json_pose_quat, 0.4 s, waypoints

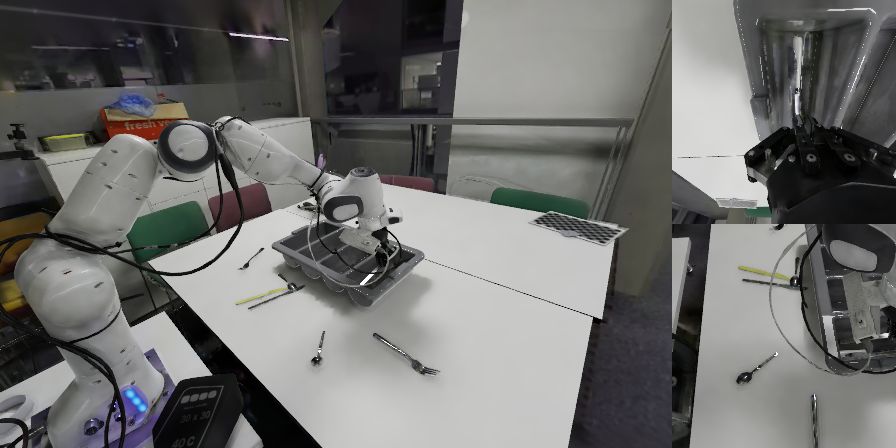R 721 -198 115, 25 -1 -97, 3 100 0, 11. Camera 51 -684 650, 63 65 -42, 69 -72 -7
{"arm": {"position": [0.721, -0.198, 0.115], "rotation": [0.125, 0.014, 0.992, -0.003], "gripper": 0.011}}

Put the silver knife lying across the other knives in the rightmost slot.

{"arm": {"position": [0.733, -0.198, 0.068], "rotation": [0.134, 0.005, 0.991, -0.005], "gripper": 0.000}}
